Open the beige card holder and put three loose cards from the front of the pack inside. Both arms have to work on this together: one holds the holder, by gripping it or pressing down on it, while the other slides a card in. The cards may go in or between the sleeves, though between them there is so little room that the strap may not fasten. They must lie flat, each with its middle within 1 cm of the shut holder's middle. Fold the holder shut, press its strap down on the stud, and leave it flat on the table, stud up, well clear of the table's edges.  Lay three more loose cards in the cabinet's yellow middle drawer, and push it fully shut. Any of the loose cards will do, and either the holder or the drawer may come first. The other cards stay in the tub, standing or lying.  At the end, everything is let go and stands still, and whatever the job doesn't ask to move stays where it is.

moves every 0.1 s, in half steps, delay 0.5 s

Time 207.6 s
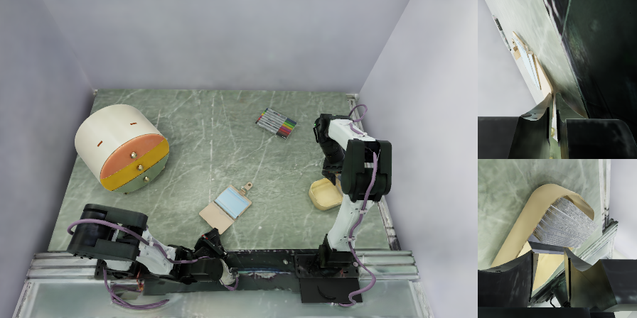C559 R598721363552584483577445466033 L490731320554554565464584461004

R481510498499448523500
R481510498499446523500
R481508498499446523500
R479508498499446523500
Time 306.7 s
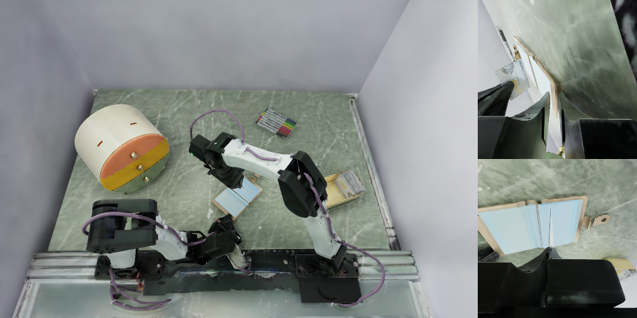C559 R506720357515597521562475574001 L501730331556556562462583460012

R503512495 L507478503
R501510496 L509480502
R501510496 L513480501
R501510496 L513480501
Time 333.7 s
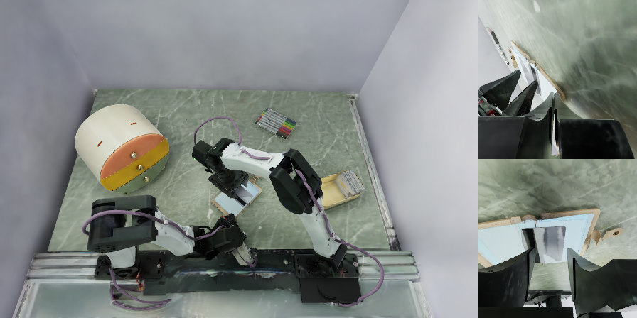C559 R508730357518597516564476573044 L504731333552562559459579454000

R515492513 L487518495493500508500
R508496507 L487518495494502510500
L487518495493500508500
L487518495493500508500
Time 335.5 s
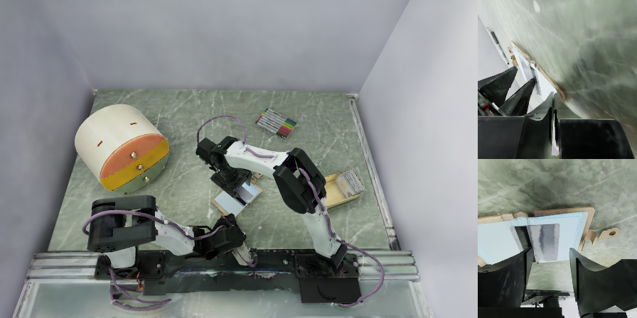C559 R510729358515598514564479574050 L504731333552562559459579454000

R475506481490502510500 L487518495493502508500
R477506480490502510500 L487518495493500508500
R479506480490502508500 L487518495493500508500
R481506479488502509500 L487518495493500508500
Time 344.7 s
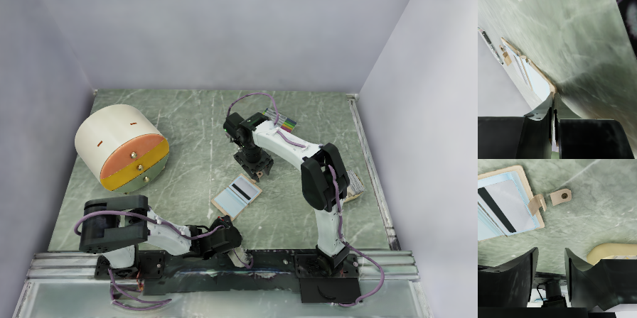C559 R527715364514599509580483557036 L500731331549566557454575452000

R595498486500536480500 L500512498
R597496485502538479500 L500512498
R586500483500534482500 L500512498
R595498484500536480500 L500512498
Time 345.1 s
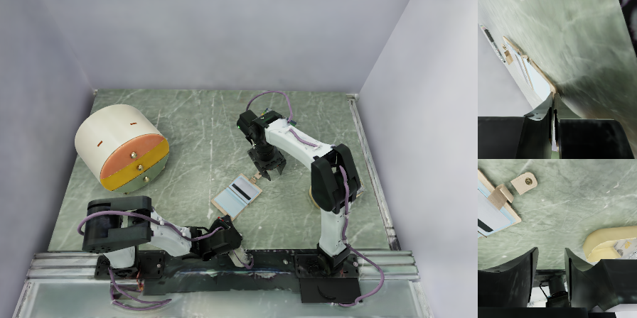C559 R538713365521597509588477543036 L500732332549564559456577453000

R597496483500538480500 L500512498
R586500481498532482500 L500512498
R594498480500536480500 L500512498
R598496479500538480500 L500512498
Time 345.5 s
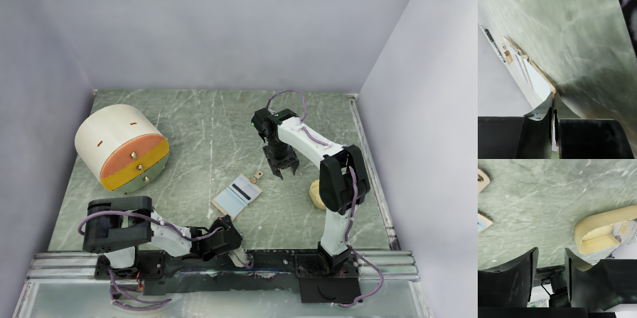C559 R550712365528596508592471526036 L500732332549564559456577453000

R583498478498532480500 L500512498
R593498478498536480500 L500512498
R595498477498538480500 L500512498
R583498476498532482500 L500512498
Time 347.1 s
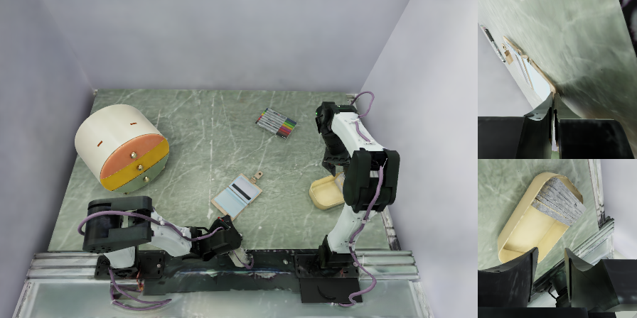C559 R594708364549587491579451463036 L500732332549564559456577453000

R523542491490502494500 L500512498
R527538492490502494500 L500512498
R530538489489502494500 L500512498
R530540487489502494500 L500512498
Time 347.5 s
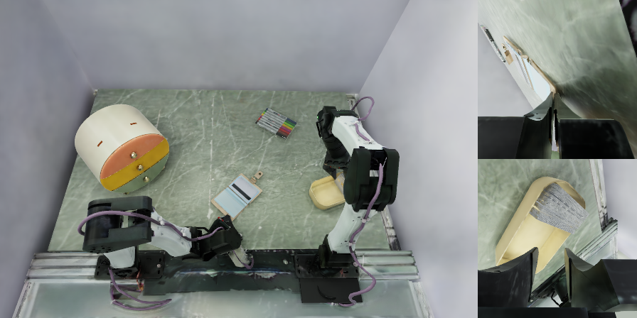C559 R596713363550586490577450460036 L500732332549564559456577453000

R525536484487500495500 L500512498
R521532483487500495500 L500512498
R517528482487498495500 L500512498
R517526482487500495500 L500512498
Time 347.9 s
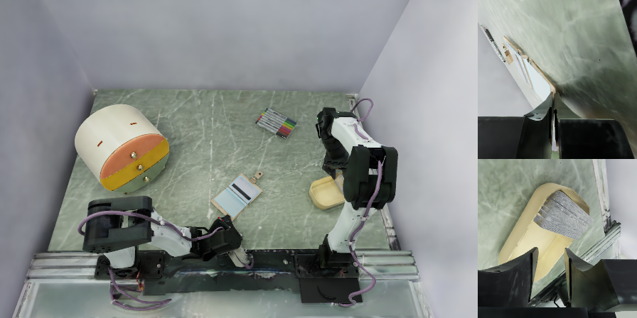C559 R597715365550586491577451459036 L500732332549564559456577453000

R516526480485500495500 L500512498
R516526480485500495500 L500512498
R514522481487500497500 L500512498
R510512488491500498500 L500512498
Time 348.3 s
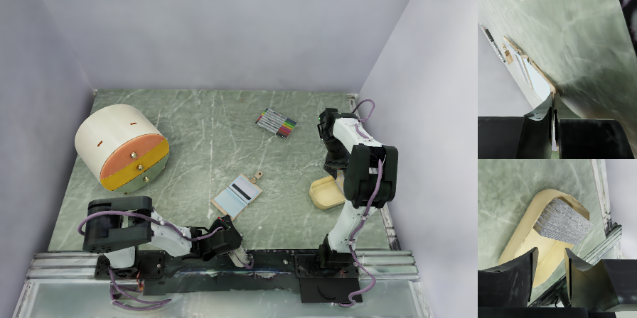C559 R598717365550586491576451458036 L500732332549564559456577453000

R505502495 L500512498
L500512498
L500512498
L500512498
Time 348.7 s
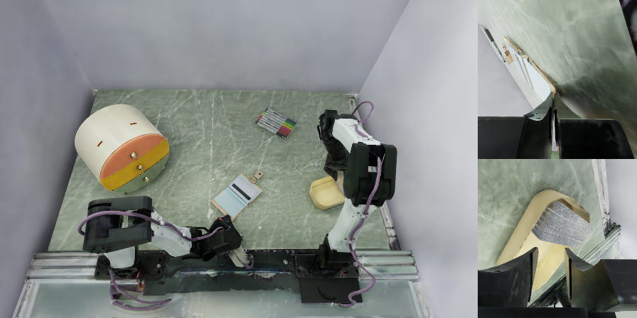C559 R599719364551585488576449459036 L500732332549564559456577453000

L500512498
R494500499 L500502498
R489500496 L500492498
R489500496 L500492498
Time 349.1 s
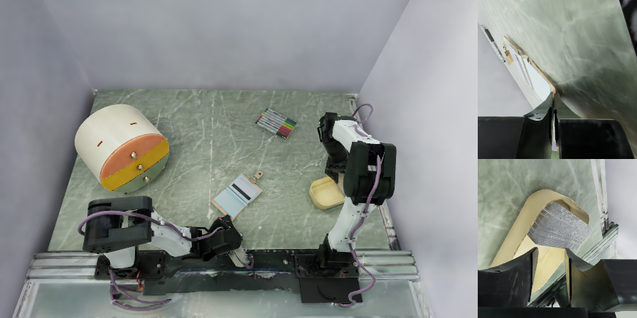C559 R600720363552584486575447461036 L500732332549564559456577453000

R489500496 L504488501
R491500496 L510486506
R491500496 L510492506
R491500496 L510498506
R491500496 L510498506
R491500496 L510504506
R493500495 L508512507
R497498497 L508512507
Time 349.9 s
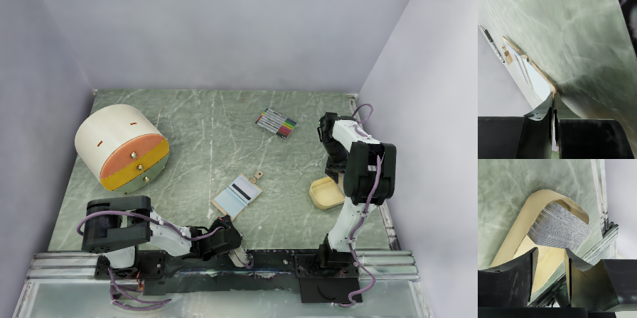C559 R600720363552584486575447461036 L500731332549565559455576453000

R499498496 L508512507
R499498496 L507512503
L504512501494502499500
L504512501494502499500
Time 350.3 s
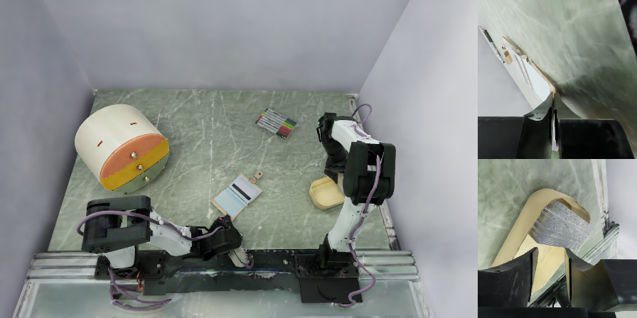C559 R600720363553584487575447460036 L500732332548565559455576453000

L504512501494502499500
L504512501494502499500
L504512501494502499500
L504512501494502499500
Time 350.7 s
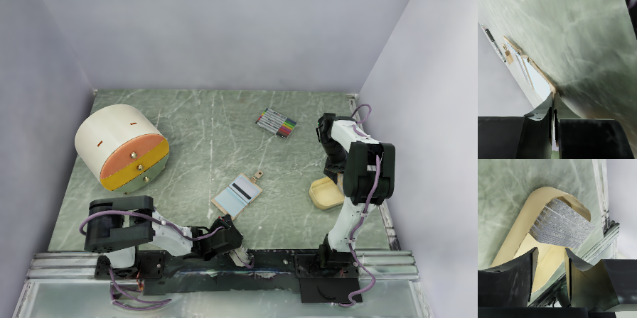C559 R599720363553584486575447461036 L501732332549564560456577454000

L504512501494502499500
L504512501494502499500
L504512501494502499500
L504512501494502499500
L504512501494502499500
R503498503 L504502499492502500500
R505498503 L502492500492502500500
R505498503 L502492500492502500500
R503500503 L504484499494502499500
R503502503 L504478499
R503504503498498500500 L504472499
R503504503 L506472499
R502508502 L511472504
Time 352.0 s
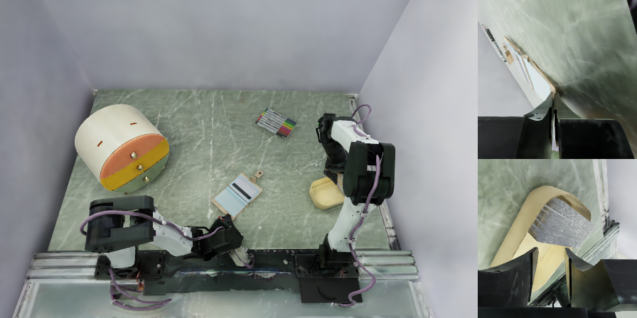C559 R599720363552584486575447461036 L501732332549564560456577454000

R502512502496498501500 L516474509499498494500
R502516500 L521474514500498492500
R502518500494498501500 L522476516500498492500
R502518500494498501500 L521476514500498492500
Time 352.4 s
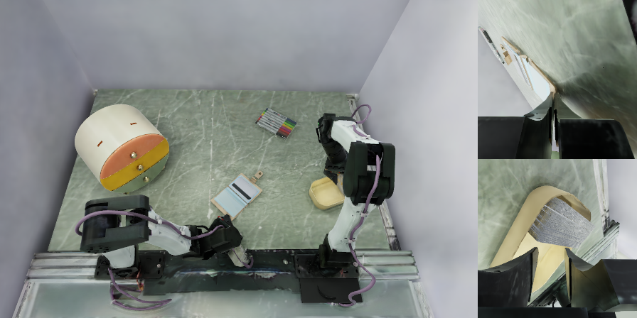C559 R599720363552584486575447461036 L500731332548566558454575453000

R502516502 L521476514502498491500
R503516503 L521474512502498491500
R503516503 L521474512502498491500
R503516503 L521474512502498491500
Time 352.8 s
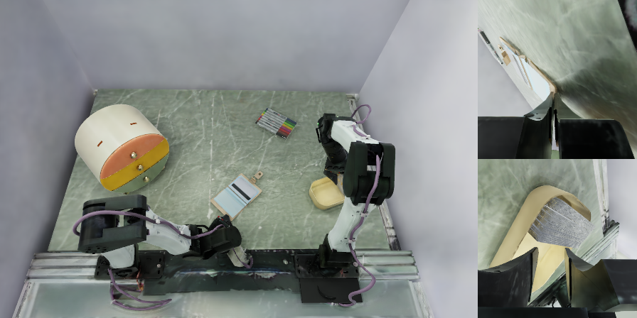C559 R599721362552584485575446461036 L499731332547567557452574452000

R501510504 L521474512502498491500
R501504504 L521474512502498491500
R501504504 L521474512504498489500
R503502503 L521476510504500489500
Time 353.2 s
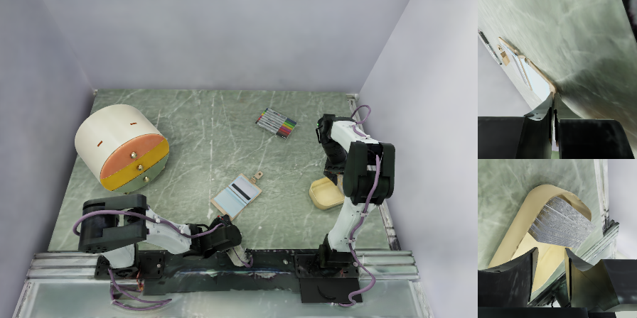C559 R599721362552584485575446462036 L499732332547568556452573451000

L520478506504500489500
L519478504504500489500
L519478504504500489500
L517480502504500491500
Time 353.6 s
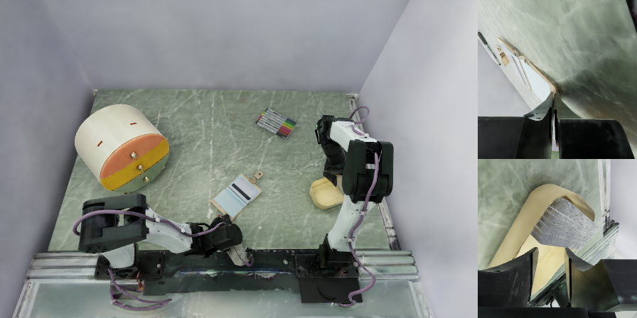C559 R599722362552584483576446464036 L500731332546569556452572451000

L513484503504500491500
L509486502503500493500
R498496502 L502490502
R498496502 L500494500
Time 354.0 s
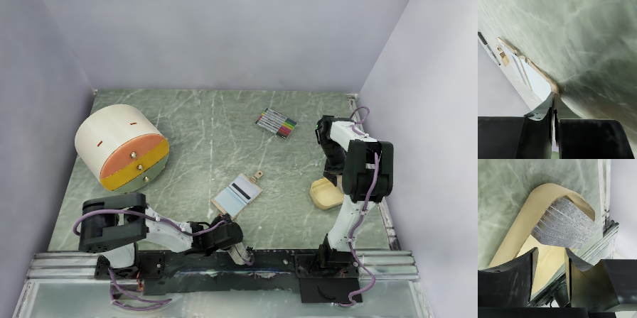C559 R600723362552584483576446464036 L500731333546569556452572450000

L498496500
L496500499
L496502499
L496502499
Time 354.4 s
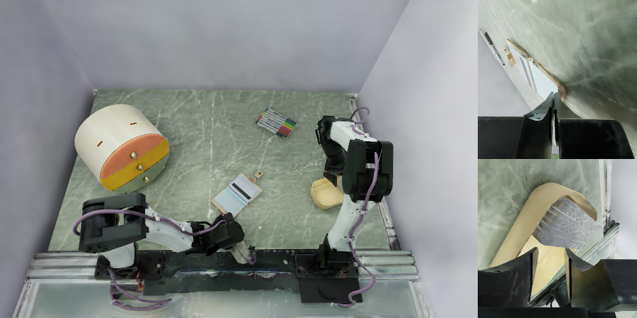C559 R600723362552584483576446464036 L502729333549567556455574451000

L494504499
L494504499
L496504499
L496504499
L496504499
R501492504504502499500 L494510499501500504500
R501486506506502499500 L494518499500500508500
R502480508510502498500 L492524500498500511500
R502476510512500497500 L491530498498500511500
R502474510512500499500 L489532498498500511500
R504478509510500498500 L489534498499500513500
R506482507506500499500 L489532498499500513500
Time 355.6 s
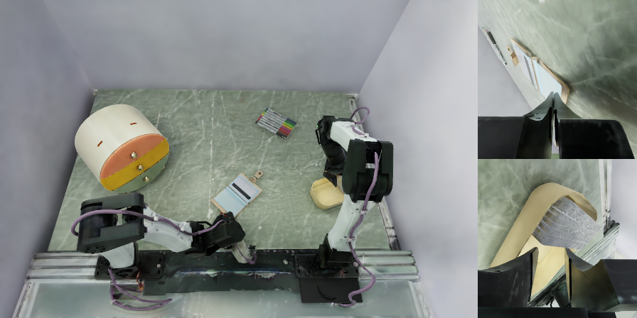C559 R600723362552584483576446464036 L502728333550566557456575451000

R503488505 L489530498498500511500
R506488507 L491526498498502511500
R508488509 L493526495496502509500
R508488509 L491526496496502509500
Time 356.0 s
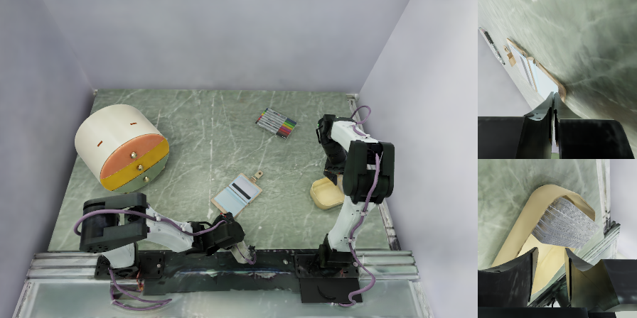C559 R600722363552584485576447462036 L502730333548567557455574451000

R508488507 L491526496496502509500
R507490505 L493526495496502509500
R507490503 L492526493496502509500
R507490503 L490526492494502510500
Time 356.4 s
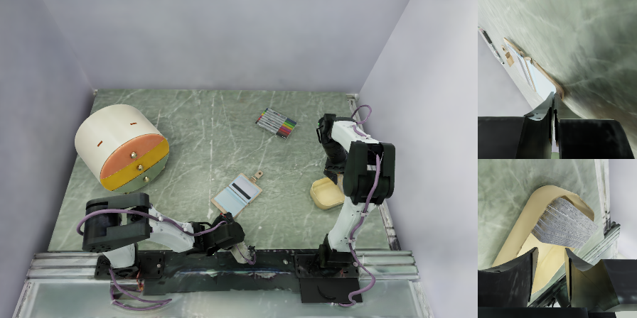C559 R600721363552584486576447461036 L502731334547567558454574452000

R507490503 L490524492492502510500
R505492503 L488524490492502510500
R504494499 L490524490492502510500
R502496498 L487524488491502508500
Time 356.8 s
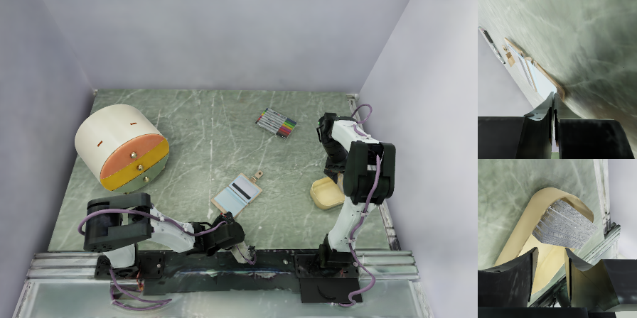C559 R600721364552584487575448461036 L502731334547566559454575453000

R501496496 L487524488491502508500
R501496496 L487524488491502508500
R502496498 L487524488491502508500
R501496496 L487522488491502508500
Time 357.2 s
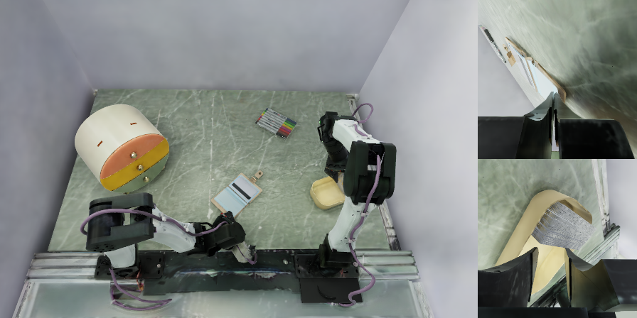C559 R600720364552585487575448460036 L502731335547565560454575453000

R501498496 L487522488491502508500
R500498498 L487522488491502508500
L487524488491502508500
L487522488491502508500
L487522488491502508500
L487522488491502508500
R500504500 L487522488491502508500
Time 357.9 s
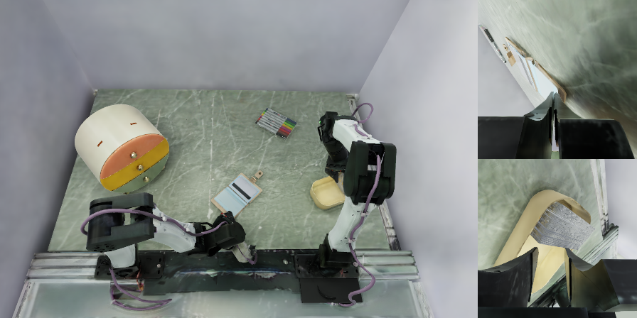C559 R601720364552584487575447461036 L502731335547565560454576453000

R500508498496500501500 L487522488491502508500
R499512496 L487522488491502508500
R499516496494500501500 L487522488491502508500
R499520494492500500500 L487524488491502508500
R499524494490500500500 L487522488491502508500
R501524494490500500500 L487522488491502508500
R499524494490500500500 L487522488491502508500
R499522494490500500500 L487522488491502508500
R499520494492500500500 L487522488491502508500
R499520496492500502500 L487522488491502508500
R499520496492500502500 L487524488491502508500
R499518496494500501500 L487524488491502508500
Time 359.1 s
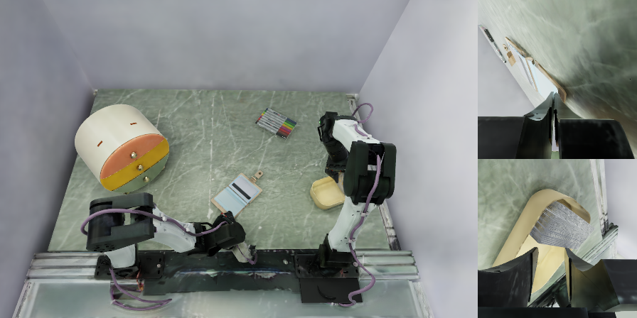C559 R601720364552584487575447461036 L502731335547565560454576453000

R500512498 L487522488491502508500
R498510498 L487522488491502508500
R498510498 L487522488491502508500
R498510498 L487524488491502508500
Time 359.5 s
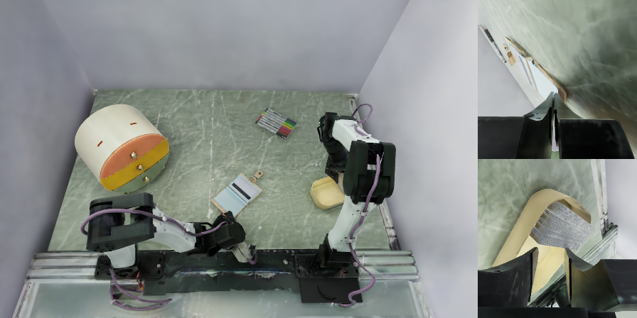C559 R601721364552584485575446462036 L502731335547565560454576453000

R498510498 L487522488491502508500
R498510498 L487522488491502508500
R496510499 L487522488491502508500
R496508499 L487522488491502508500
R495508497 L487522488491502508500
R495508497 L487522488491502508500
R496508499 L487522488491502508500
R491508498 L487522488491502508500
R489506496 L487522488491502508500
R485506495 L487522488491502508500
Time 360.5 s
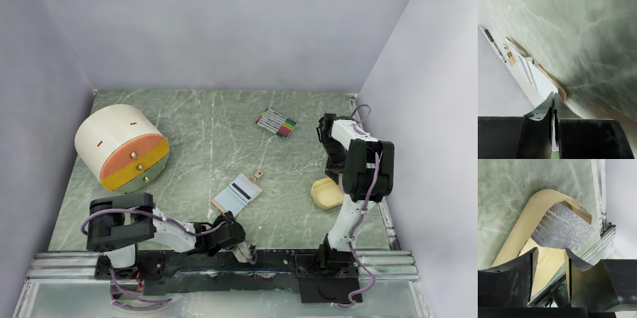C559 R601722363553583484575445464036 L502731335547565560454576453000

R480506494 L487522488491502508500
R478506492 L487522488491502508500
R476506491 L487522488491502508500
R474502491 L487522488491502508500
R474498491 L487522488491502508500
R476494493 L487522488491502508500
R478488492 L487522488491502508500
R480490494 L487522488491502508500
R483490496 L487522488491502508500
R483490498 L487522488491502508500
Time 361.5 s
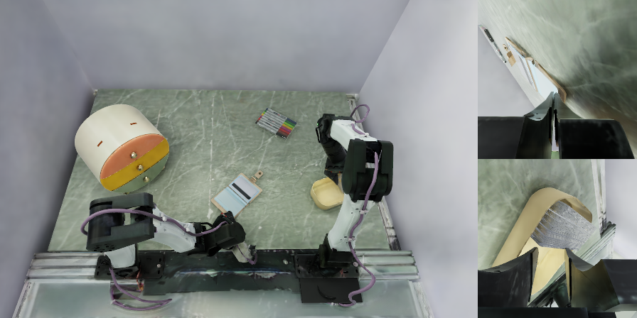C559 R600722363554583484575444464036 L502731335547565560454576453000

R485490497 L487522488491502508500
R485490497 L487522488491502508500
R485490497 L487522488491502508500
R487490499 L487522488491502508500
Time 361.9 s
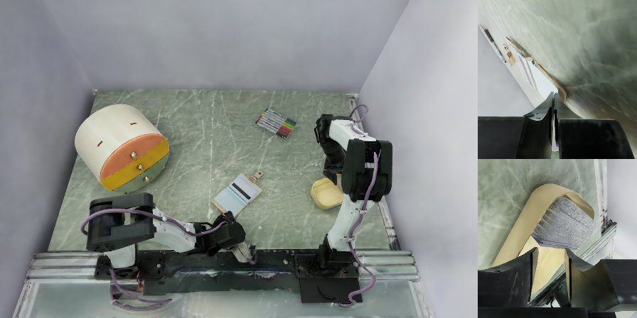C559 R599722363554583483575444464036 L502731335547565560454576453000

R490490500 L487522488491502508500
R497490503 L487522488491502508500
R499490504 L487522488491502508500
R501490506 L487522488491502508500
R503490505 L487522488491502508500
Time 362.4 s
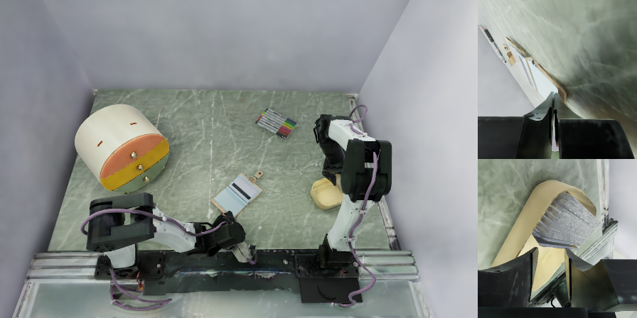C559 R598722362553583482575445464036 L502731335547565560454576453000

R505490505 L487522488491502508500
R505492505 L487522488491502508500
R505496505 L487522488491502508500
R505498503 L487522488491502508500
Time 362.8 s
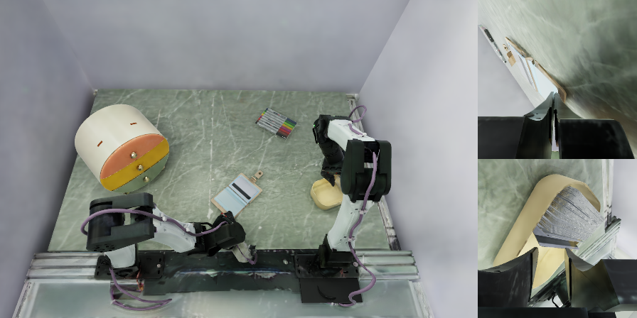C559 R597722361551584482576446463036 L502731335547565560454576453000

R505498503 L487522488491502508500
R505498503 L487522488491502508500
R505498503 L487522488491502508500
R505498503 L487522488491502508500
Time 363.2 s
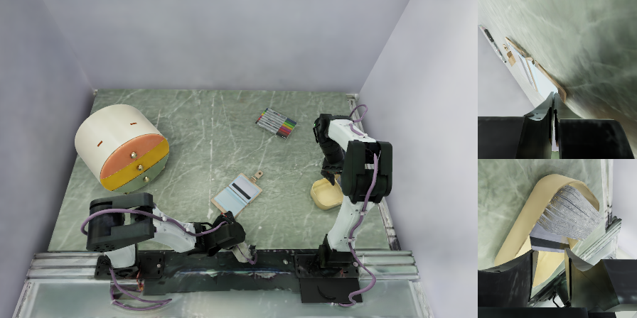C559 R597721362551584483576447462036 L502731335547565560454576453000

R504498501 L487522488491502508500
R504500501 L487522488491502508500
L487522488491502508500
L487522488491502508500
L487522488491502508500
L487522488491502508500
R505502503 L487522488491502508500
R509504504 L487522488491502508500
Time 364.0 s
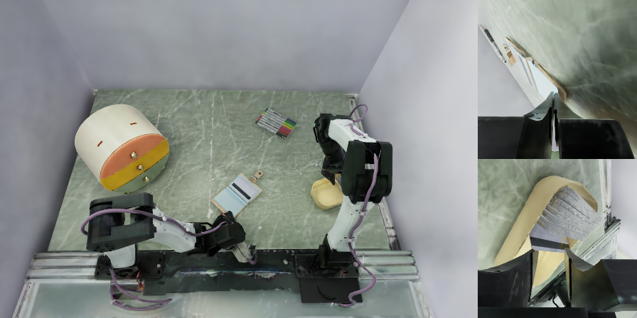C559 R597720362552584483575446462036 L502731335547565560454576453000

R513504505 L487522488491502508500
R514506507 L487522488491502508500
R513506503 L487522488491502508500
R511508502 L487522488491502508500
R506508499 L487522488491502508500
R504508499 L487522488491502508500
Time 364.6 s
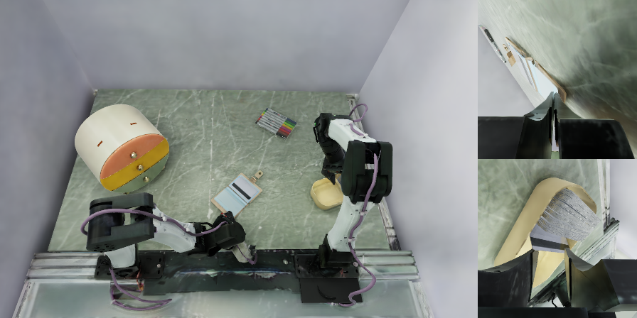C559 R597720363552584484576446463036 L502731335547565560454576453000

R503508497 L487522488491502508500
R503508497 L487522488491502508500
R503508497 L487522488491502508500
R503508497 L487522488491502508500
